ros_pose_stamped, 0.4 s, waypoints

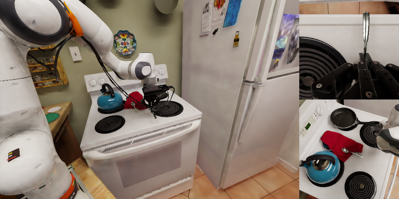R 546 10 67, -3 -4 -100, -82 57 0, 7. Camera 39 -435 462, 67 60 -43, 64 -77 -9
pose: {position: {x: 0.5464, y: 0.0103, z: 0.0671}, orientation: {x: 0.465, y: -0.885, z: 0.012, w: 0.021}}
gripper: {position: 0.0067}

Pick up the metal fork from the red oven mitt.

pose: {position: {x: 0.5223, y: -0.0176, z: 0.0429}, orientation: {x: 0.476, y: -0.879, z: 0.003, w: 0.010}}
gripper: {position: 0.0000}
